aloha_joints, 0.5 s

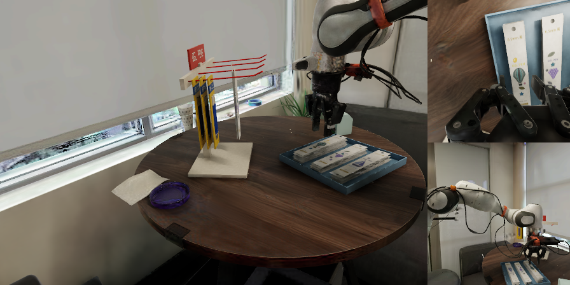R joints -6 16 -4 -99 2 116 -75, 631 -110 71, 2 2 -100, -90 44 -1, 47. Camera 302 626 386, 67 -63 -39, -71 -70 -9
[-0.107, 0.277, -0.078, -1.734, 0.041, 2.029, -1.309, 0.54]

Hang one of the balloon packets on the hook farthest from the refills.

[-0.123, 0.274, -0.068, -1.781, 0.013, 2.059, -1.488, 0.53]
